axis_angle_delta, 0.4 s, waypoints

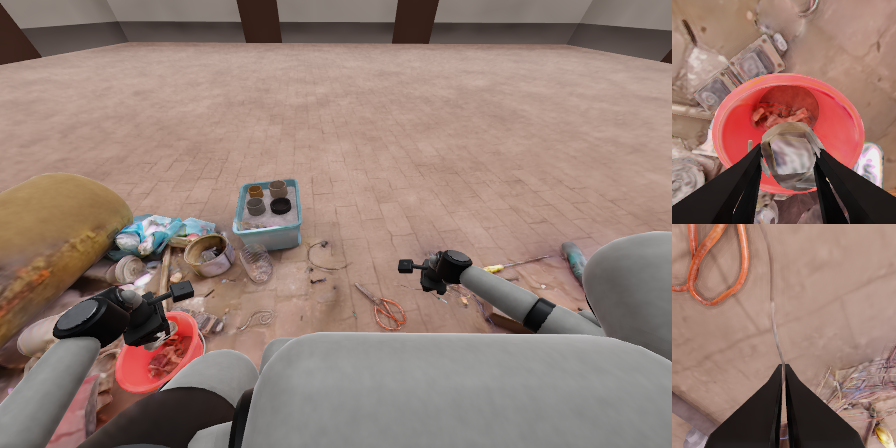R 415 -238 89, -1 -1 -100, 95 -32 -1, 2. L 250 495 180, 1 0 -100, -74 -67 -1, 41. Base. Camera 65 61 751, 70 0 -71, 1 -100 0

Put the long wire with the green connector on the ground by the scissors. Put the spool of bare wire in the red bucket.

right position: 2.1 8.7 -3.3; rotation: 0.03 -0.03 -1.00 11.8; gripper: 0.0
left position: -2.6 1.2 -6.8; rotation: -0.16 0.46 -0.87 2.8; gripper: 0.0
base: 0.0 0.0 0.2
